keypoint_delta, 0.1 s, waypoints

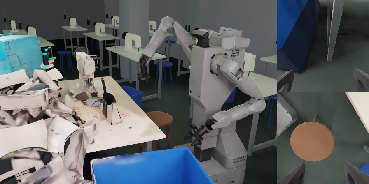R 49 737 2253, 1 100 -2, -95 2 31, 57. L 375 1008 1683, -80 52 -31, -37 0 93, 89. Base. Head 0 36. Camera 879, 0 34 94, 100 0 0

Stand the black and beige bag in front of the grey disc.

R478461501504501519489497495 L505500501499501500499501500
